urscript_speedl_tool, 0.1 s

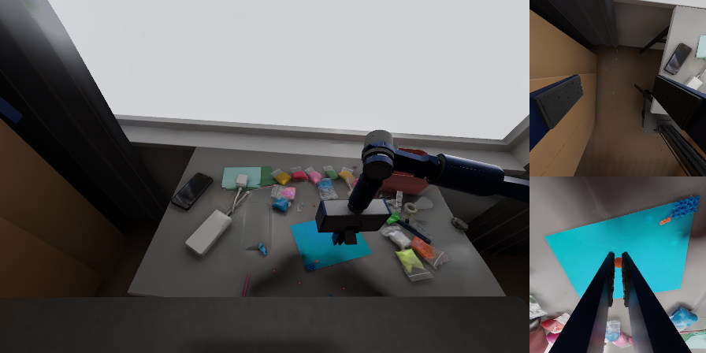R 214 598 281, 1 100 0, -100 1 -3, 7. L -596 270 413, 0 98 18, 100 0 -1, 86. Base. Head 0 49. Camera 646, 0 75 66, 100 0 0

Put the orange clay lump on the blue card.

speedl(in_tool([-0.013, 0.017, 0.016, 0.00, 0.00, 0.00]), a=5) # right
rq_move(255) # right
speedl(in_tool([0.000, 0.000, 0.000, 0.00, 0.00, 0.00]), a=5) # left
rq_move(0) # left
set_base([0.000, 0.000, 0.00])
set_head([0.00, 0.00])
